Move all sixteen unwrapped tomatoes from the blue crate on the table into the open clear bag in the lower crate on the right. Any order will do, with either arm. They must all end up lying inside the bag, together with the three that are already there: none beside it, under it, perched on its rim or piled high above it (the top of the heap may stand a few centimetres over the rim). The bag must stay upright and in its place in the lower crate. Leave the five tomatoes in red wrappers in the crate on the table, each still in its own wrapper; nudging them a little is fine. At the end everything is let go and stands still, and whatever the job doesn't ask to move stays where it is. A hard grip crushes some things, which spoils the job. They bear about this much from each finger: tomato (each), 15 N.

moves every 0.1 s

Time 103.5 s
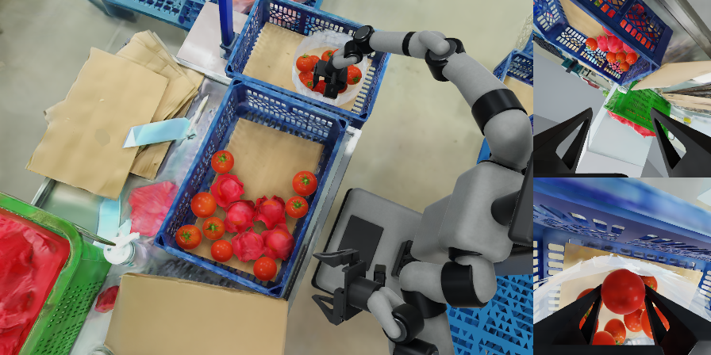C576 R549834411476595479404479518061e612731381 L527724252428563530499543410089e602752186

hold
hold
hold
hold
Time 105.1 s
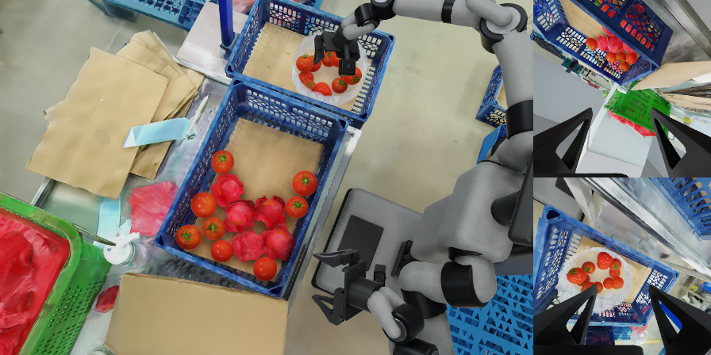C576 R546782406473595485405472489080e629698380 L527724252428563530499543410089e602752186

R470450461510486504500
R465456457510486505500
R462463452510486505500
R460465451511486505500
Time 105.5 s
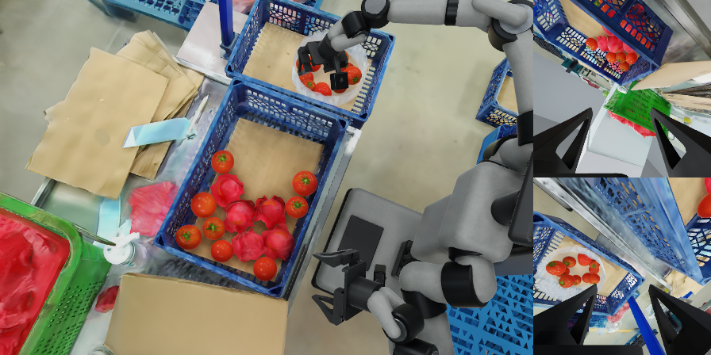C576 R531765389468594493411467467080e628689375 L527724252428563530499543410089e602752186

R459467449511486505500
R458468449511487505500
R455471448512489506500
R454474446512490506500
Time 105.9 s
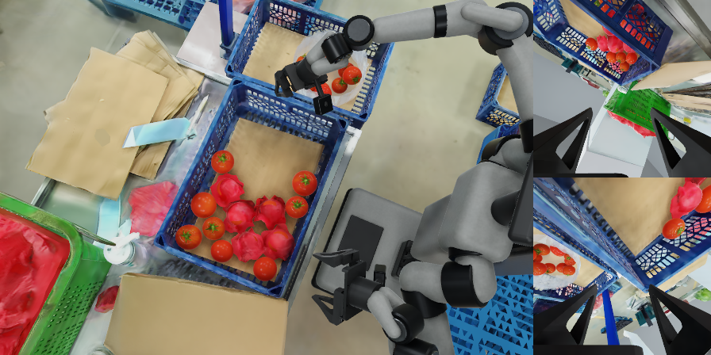C576 R514753369461592501421467449080e619685370 L527724252428563530499543410089e602752186

R455487443511491504500
R454496442510491504500
R455511441509493503500
R456519444507495503500
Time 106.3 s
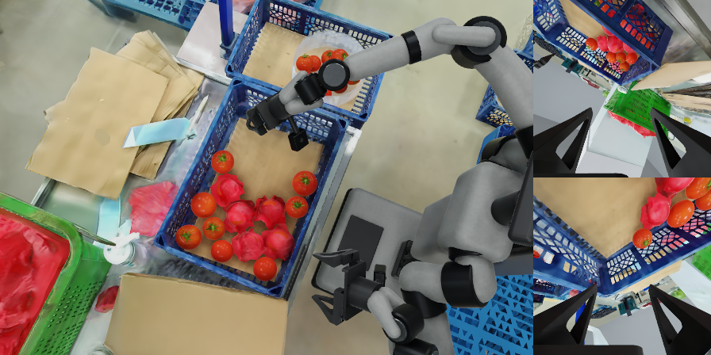C576 R496751347453588509429469436080e604686362 L527724252428563530499543410089e602752186

R459535449505496501500e453527480
R461544454504497501500e453535479
R468554471
R475558483
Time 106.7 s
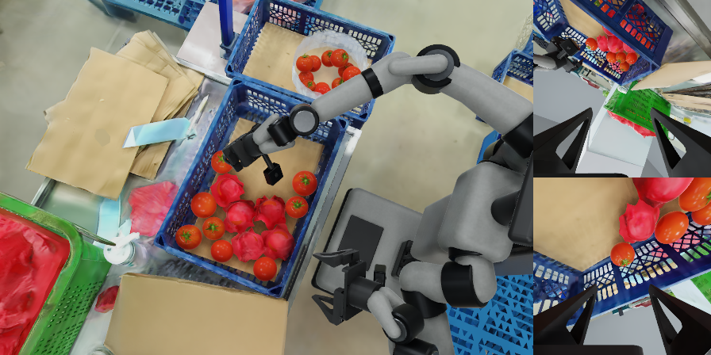C576 R481768332451586512433471432080e588697354 L527724252428563530499543410089e602752186

R482546493
R489533499
R494516498
R498505497
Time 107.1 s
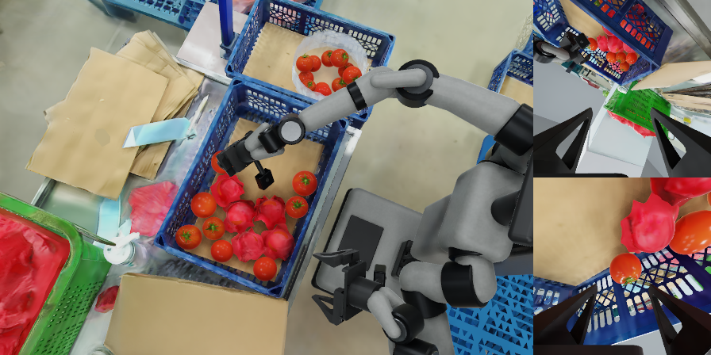C576 R477779333452587512431471433080e582706351 L527724252428563530499543410089e602752186

R499500496
R500500498
R500500498
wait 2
R495507500
R489515501500498499500
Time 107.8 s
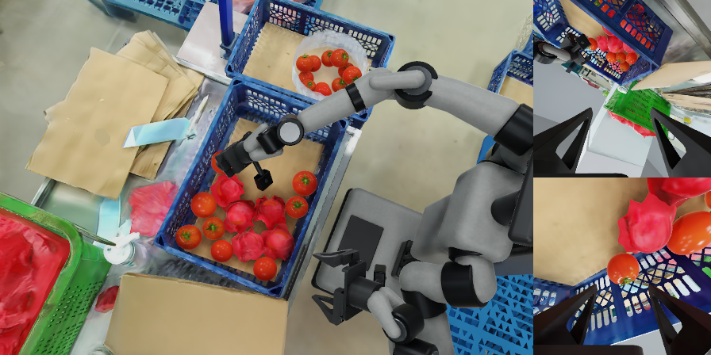C576 R475780333451587512432471432080e581707350 L527724252428563530499543410089e602752186

R487521502
R489524500501498499500
R490522498
R491519497
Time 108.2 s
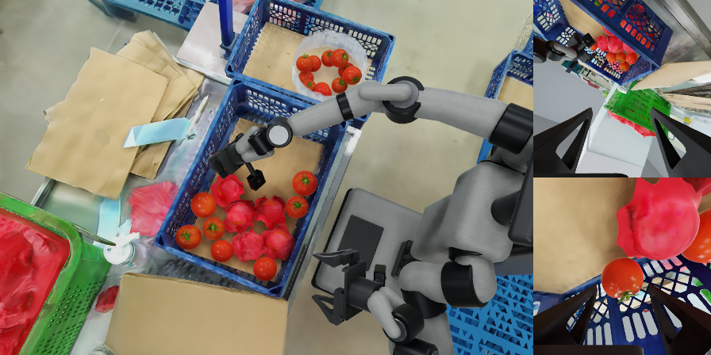C576 R470787334451587512434473430080e577713345 L527724252428563530499543410089e602752186

R492517499
R493517500
R496511499
R500506497
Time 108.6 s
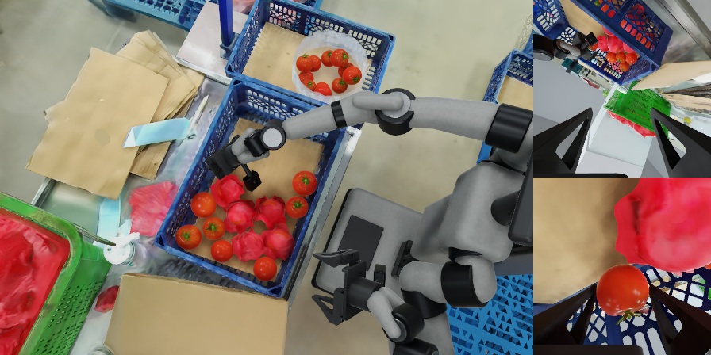C576 R468792335452587512433473431080e574717341 L527724252428563530499543410089e602752186

hold
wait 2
R500500501499501500495
R500500500500500500495
R500500500500500500495
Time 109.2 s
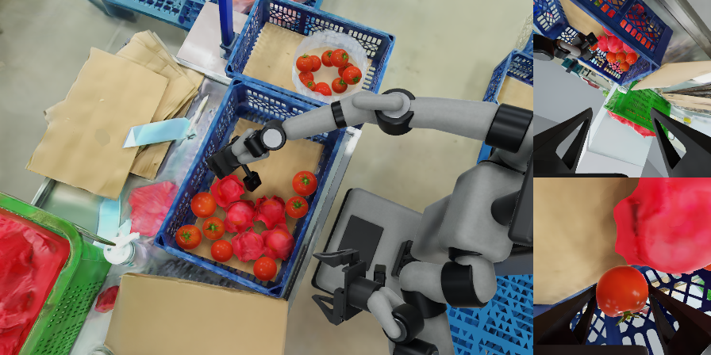C576 R468792335452587512433473431075e574717340 L527724252428563530499543410089e602752186

R500500500500500500495
R500500500500500500495
R500500500500500500495
R500500500500500500495
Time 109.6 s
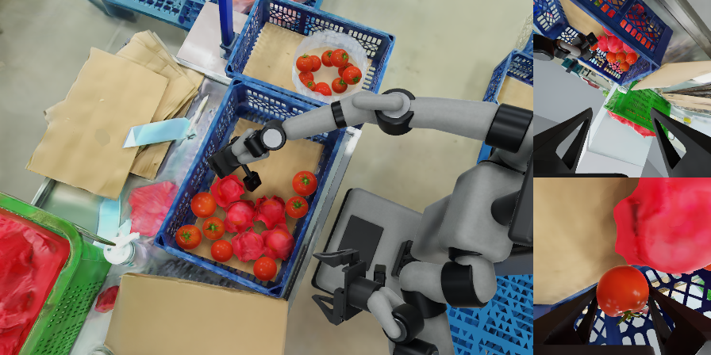C576 R468792335452587512433473431068e574717340 L527724252428563530499543410089e602752186

R500500500500500500495
R500500500500500500495
R500500500500500500495
R500500500500500500495
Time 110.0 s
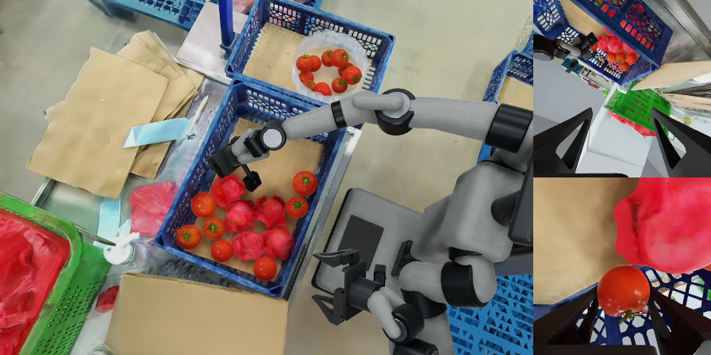C576 R468792335452587512433473431067e574717341 L527724252428563530499543410089e602752186

R502493500499501500508
R504485499
R508469501500503500500
R509454507500506500500
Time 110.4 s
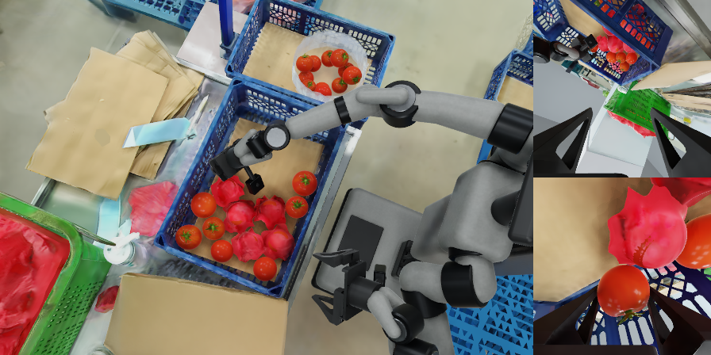C576 R471786331453588509432471433067e577712345 L527724252428563530499543410089e602752186

R514442512499509501500
R518437516499512501500
R524444525498513500500
R525451532497514500500
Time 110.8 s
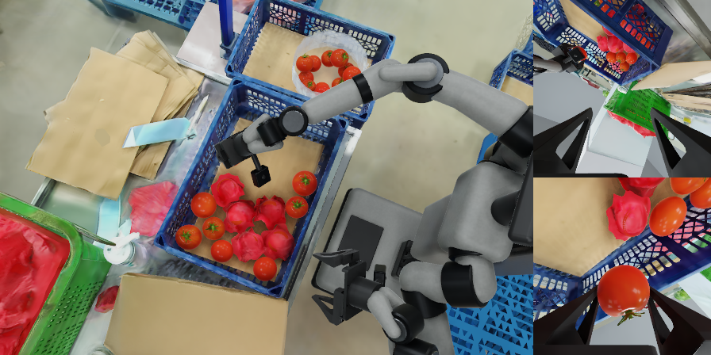C576 R478764334454588511424467444067e585699352 L527724252428563530499543410089e602752186

R523468535498512499500
R519478532499510499500
R511490518500506499500
R505496508
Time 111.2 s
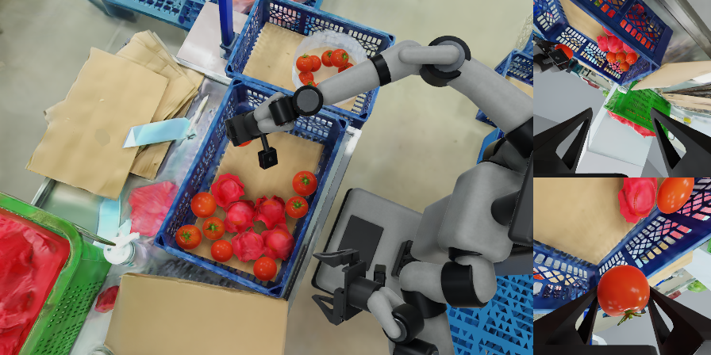C576 R484757344456589514418466454067e592693357 L527724252428563530499543410089e602752186

R501499503
R501499502
R501499502
R501499502
